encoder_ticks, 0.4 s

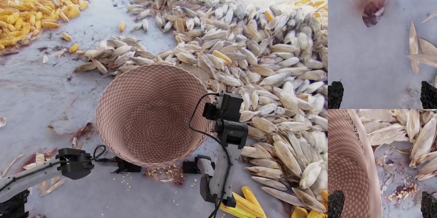R joints -10 59 97 -82 -2 3, 213 -258 376, 72 -9 -69, -19 -98 -6, 77. L joints 120 106 117 -84 0 0, -201 571 242, -15 25 -96, 87 50 -1, 78. Camera -130 -38 954, 50 3 -86, 2 -100 -2
1937,2715,3153,1119,2031,2085,77,3418,3257,3380,1097,2048,2048,78

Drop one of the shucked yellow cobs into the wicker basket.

1849,2832,3364,1004,2075,2134,79,3418,3257,3380,1097,2048,2048,78
